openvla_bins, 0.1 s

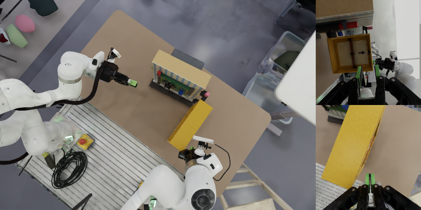R 153 201 924, 7 -20 98, 98 21 -3, 0. L -108 -97 962, 93 35 -4, 1 -12 -99, 27. Camera 1267, 0 -14 -99

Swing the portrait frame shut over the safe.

127 128 130 128 129 128 1 128 128 128 128 128 128 84
